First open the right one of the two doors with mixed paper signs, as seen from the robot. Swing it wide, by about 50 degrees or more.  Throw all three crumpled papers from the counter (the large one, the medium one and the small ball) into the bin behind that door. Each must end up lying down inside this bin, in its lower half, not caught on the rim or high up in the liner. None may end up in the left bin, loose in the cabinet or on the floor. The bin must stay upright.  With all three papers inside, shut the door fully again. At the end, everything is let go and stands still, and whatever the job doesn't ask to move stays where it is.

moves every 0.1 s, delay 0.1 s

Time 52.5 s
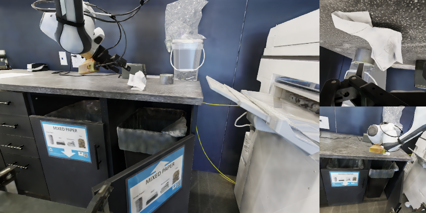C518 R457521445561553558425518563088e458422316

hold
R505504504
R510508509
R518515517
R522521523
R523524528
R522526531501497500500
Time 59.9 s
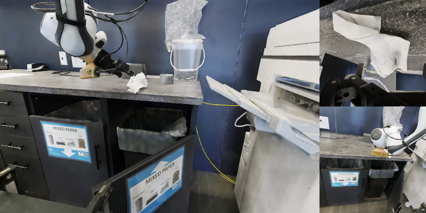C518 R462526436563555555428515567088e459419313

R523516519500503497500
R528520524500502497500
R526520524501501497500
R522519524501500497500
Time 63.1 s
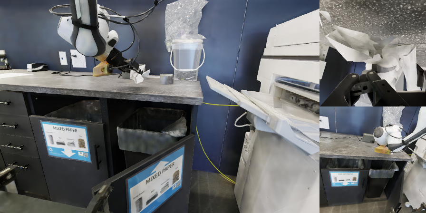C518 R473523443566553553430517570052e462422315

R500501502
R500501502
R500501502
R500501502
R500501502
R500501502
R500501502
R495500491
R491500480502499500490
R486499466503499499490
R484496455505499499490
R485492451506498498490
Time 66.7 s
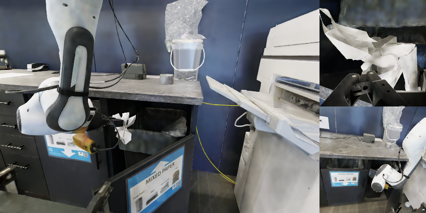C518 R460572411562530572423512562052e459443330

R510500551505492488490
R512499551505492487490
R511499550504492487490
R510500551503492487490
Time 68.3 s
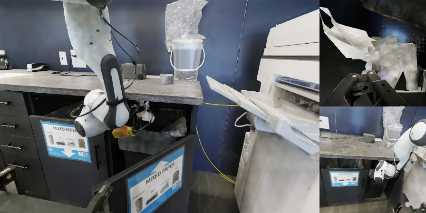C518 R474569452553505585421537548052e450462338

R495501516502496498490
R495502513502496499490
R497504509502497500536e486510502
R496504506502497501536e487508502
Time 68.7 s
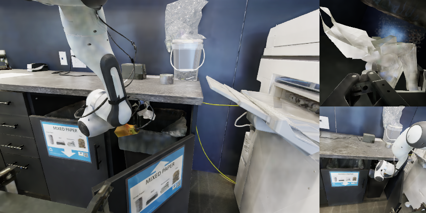C518 R475569455551503586421540546052e446464338

R494504505502498501536
R492503505502498502528
R493503505502498502518
R496503503502498501508
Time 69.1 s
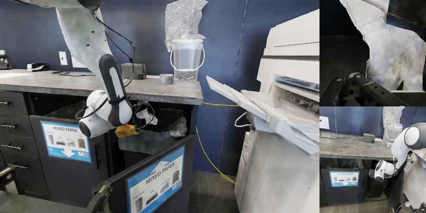C518 R475569455551503586421540545080e444464338

R498502502
hold
hold
hold
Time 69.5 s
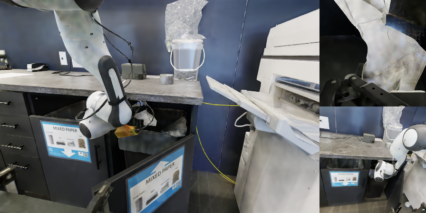C518 R473570456549502587419539545088e443466339

hold
hold
hold
hold
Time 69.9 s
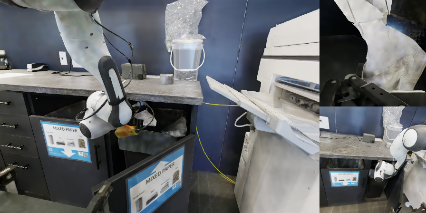C518 R473570456549502587419539545088e443466339

hold
hold
hold
hold
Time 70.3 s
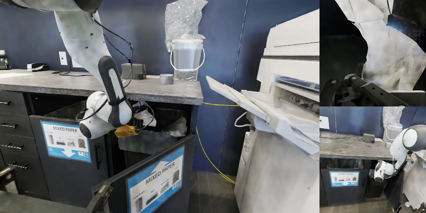C518 R473570456549502587419539545088e443466339

hold
hold
hold
hold
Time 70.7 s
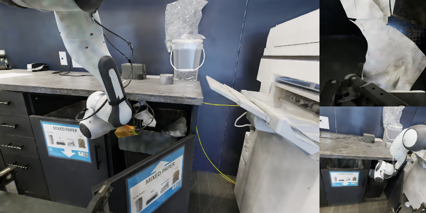C518 R473570456549502587419539545088e443466339

hold
hold
hold
hold
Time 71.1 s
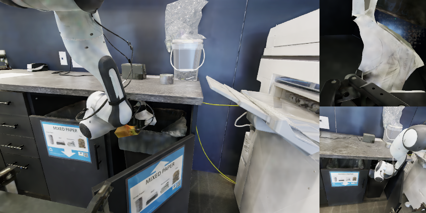C518 R473570457549502587419539545088e443466339

hold
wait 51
R501503499500502504500
R502505498500503508500
R505509496500505515500
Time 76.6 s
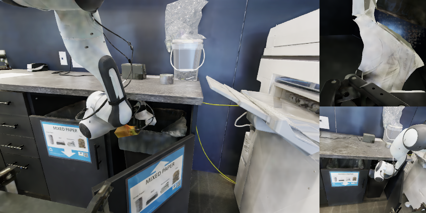C518 R473570456549502587419538545088e444465338

R507513495499507521500
R509516494499508526500
R508515494499509526500
R507512495499507522500
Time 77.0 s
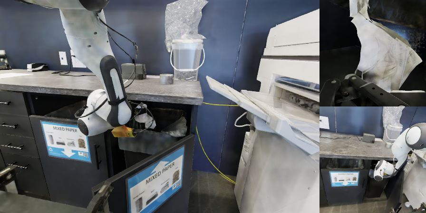C518 R474573455553510584416524549088e447465338

R505512496499506520500
R504513495499506519500
R504514495498507519500e521497496
R503511496498505515500e521498496
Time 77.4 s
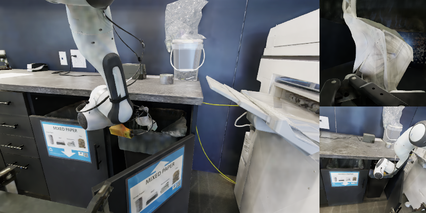C518 R476575454555519582416510554088e451463337

R504510496498505514500
R505511496498504513500
R502510496498503510500
R500508497499502508500e509500498
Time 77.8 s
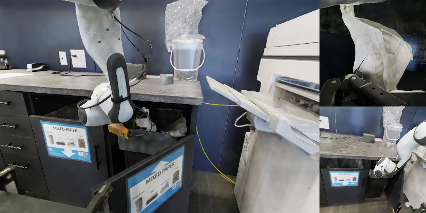C518 R477577453556525579418501558088e456463337

R499507498499501506500e506500499
R499507498499501505500
R499508498499500504500
R499508498498500504500
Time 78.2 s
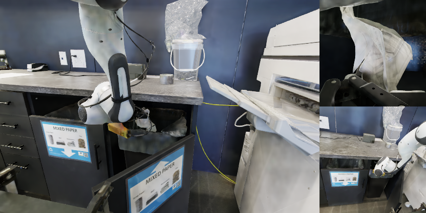C518 R477577453556527578419498559088e458462336

R499507498499500503500
R501505499
R501503499
R501502500
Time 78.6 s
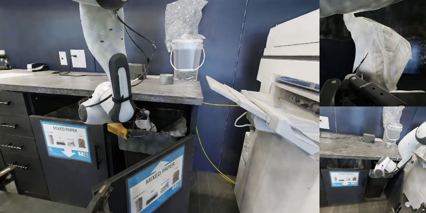C518 R477578453555529578419497558088e458462336

hold
hold
hold
hold
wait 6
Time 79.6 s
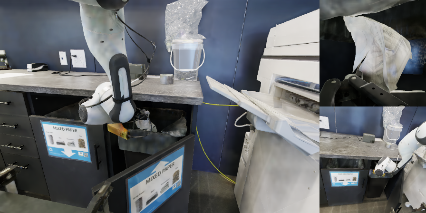C518 R477579452555529578419496559088e459463336

R499508502500500504500
R499516504500500509500
R499525504499500514500
R501531505499500517500e527524495
R502524504499500513500e529522494
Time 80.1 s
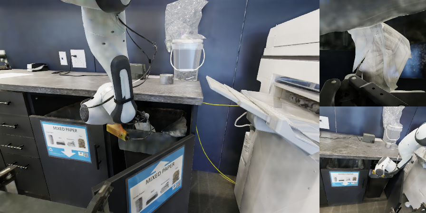C518 R476582453553534578419491559088e459464336

R502516498497500511500
R501510491495500509500
R497502488493499506500
R495495487493499504500e524489490
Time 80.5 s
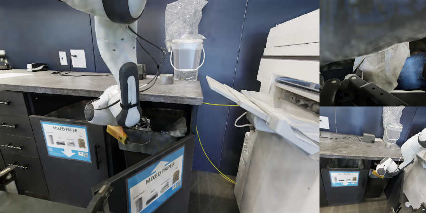C518 R477589451549544576423481560088e466468335

R495492486493499502500e524487489
R496491486494499501500
R498491485494499501500
R498490485495499501500
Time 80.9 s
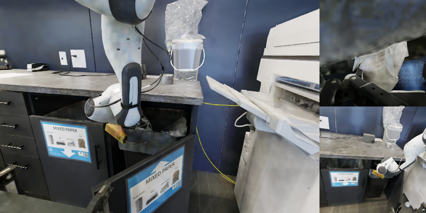C518 R476590449547549574423481561088e471467333

R497488485494499500500
R497487485494499500500e516482490
R497487487495498500500e516484490
R498488489496498500500
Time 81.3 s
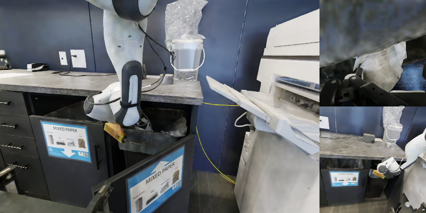C518 R476590447546552572424482562088e472466332

R500490490497499499500
R500490492498498499500
R498490494498498498500
R498489495498498498500
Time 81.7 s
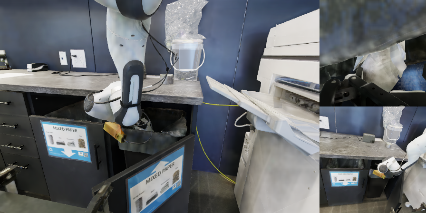C518 R476589445546554571424482563088e475465331

R499490496
R501493497
R502496497
R501500498
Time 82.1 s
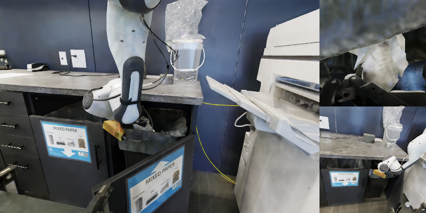C518 R475587445545554571423484561088e476463330

hold
hold
R500501502
R501501502
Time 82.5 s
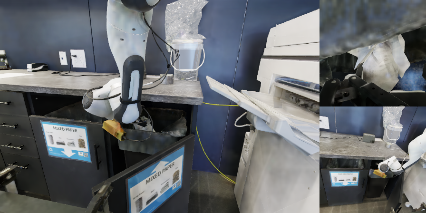C518 R475587444545554571423485561088e476462330

R501501502
R501501502
R501501502
R501501502
R501501502
R500501502
R500501502
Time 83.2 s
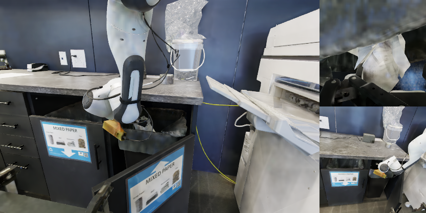C518 R476586444545554571423485562088e476462330

R500501502
R499502502
R499502501
R499502501
hold
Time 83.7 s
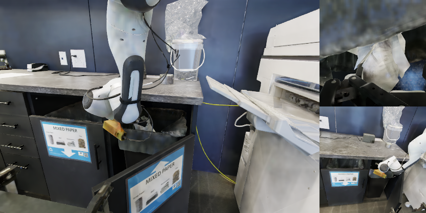C518 R476586444546554571423485562088e476462330

hold
hold
hold
hold
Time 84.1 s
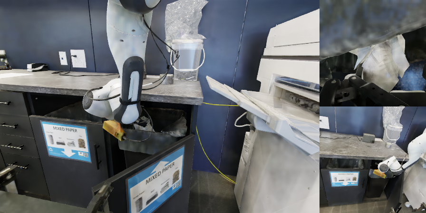C518 R476587444546554571423484562088e476462330

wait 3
R499500496500501501500
R498500491499502502500
R498500491
R497499489499502502500
R498498487499503502500
R498497486499503502500e511495493
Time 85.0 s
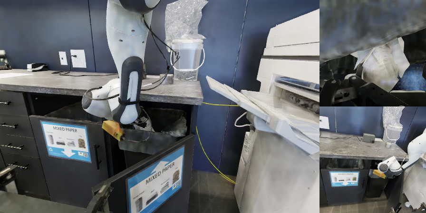C518 R475588443546555569424484563088e476462330

R498496485499503502500e513494492
R499496484499503503500
R500498483498502502500
R501498486
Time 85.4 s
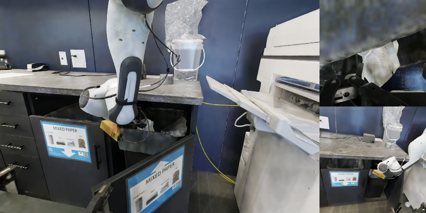C518 R474587442547556568426483565088e477462329

R500498489
R500496492
R500495493
R501495493
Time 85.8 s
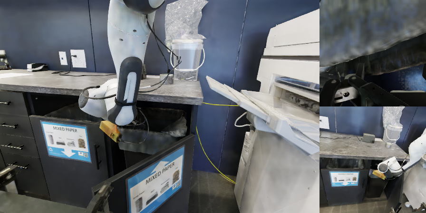C518 R474588440547557567427483566088e478462328

R501495493
R501496494
R501495495
R501495497
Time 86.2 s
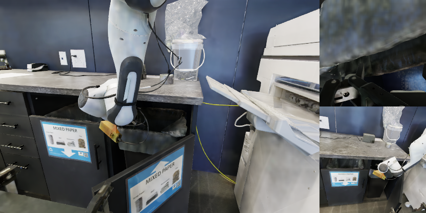C518 R474588439547558567427483566088e479462328

R500496499
R500498500
hold
hold
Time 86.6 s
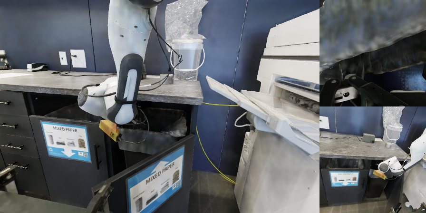C518 R474586438547558567427483566088e479460327

R500502501
R500502501
R500502501
R500502501
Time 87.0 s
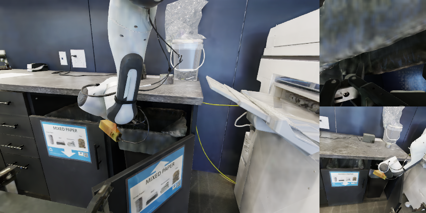C518 R474586438547558567427483566088e479460327

R500502501
R500502501
R500502501
R500502501
R500502501
R500502501
R500502501
R500502501
R500501502
R500501502
R500500502
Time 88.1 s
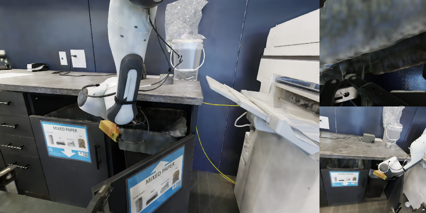C518 R474587438547558567427483566088e479460327

hold
hold
hold
hold
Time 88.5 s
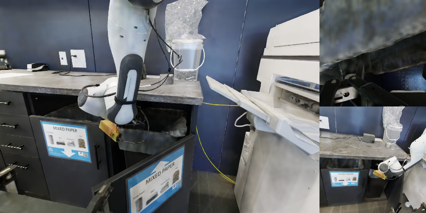C518 R474587438547558567427483566088e479460328

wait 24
R495496488500500497500
R491492477499499494500
R487487464498499490500
R485480456498499487500
R485475452498499485500
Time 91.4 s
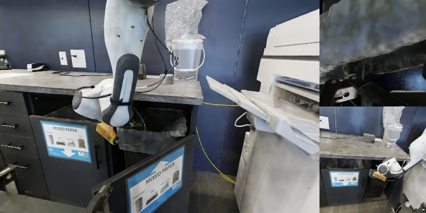C518 R472588433549557566426487566088e478458328

R490472448497499487500e494462491
R495472446497500489500e498462487
R500472444496500490500
R508474444495502494500
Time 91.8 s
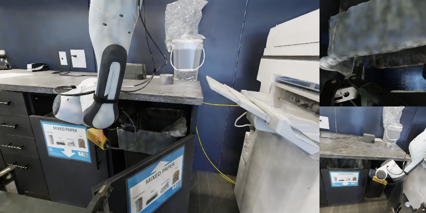C518 R467585422554553565424497565088e475452327

R513476444493503498500
R518477445493504500500
R524478448492505504500
R526482449492505507500e523464463
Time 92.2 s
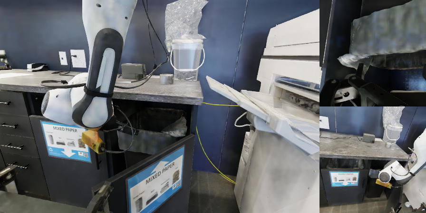C518 R471581406558555560427504568088e477443322

R527484451491505510500e525465460
R528486452490505511500
R528488453490505511500
R527488455490505510500
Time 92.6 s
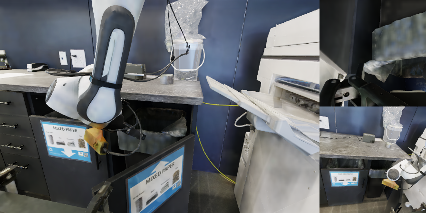C518 R480580393556565551432502573088e484436314

R516488468492502507500
R515488469492502507500
R516489467492502508500
R521489462491503510500
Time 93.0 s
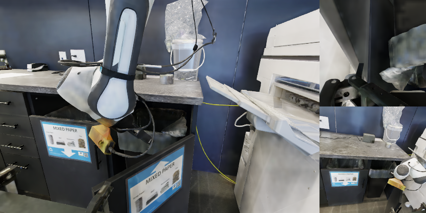C518 R487579384553573543436502577088e487431306

R517490470492502507500
R520490467492502507500
R520491465491502508500
R523491460490503510500
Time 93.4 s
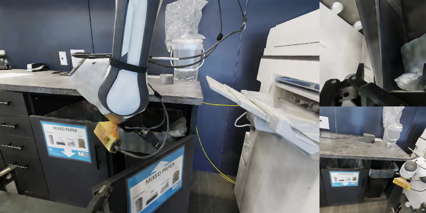C518 R494578374548581534440501580088e490426299

R518491469492501507500
R519490468493502507500
R519492466492502508500
R521493461491503510500
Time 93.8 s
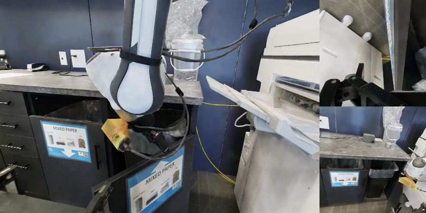C518 R501577366543586527444502583088e491423293

R524501460491503510500
R524509461491503510500
R515510473494501508500
R507521485496499506500
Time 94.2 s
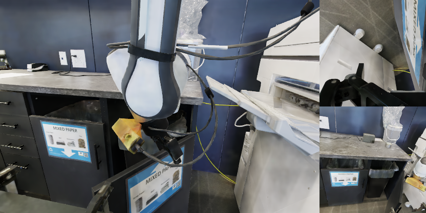C518 R510579353536592516450505586088e493422288

R501533495498498504500
R494542503499497504500
R492547508500497503500
R487538516
